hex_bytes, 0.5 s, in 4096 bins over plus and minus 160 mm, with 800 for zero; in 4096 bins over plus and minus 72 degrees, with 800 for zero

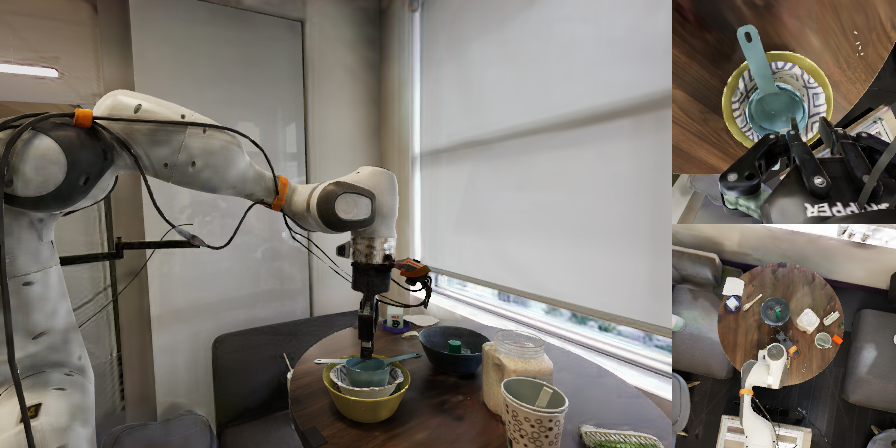R 55 285 612, -7 100 -7, -20 -8 -98, 32. Camera 418, 0 7 100, 100 2 0

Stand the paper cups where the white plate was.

C6798E919823B15846001
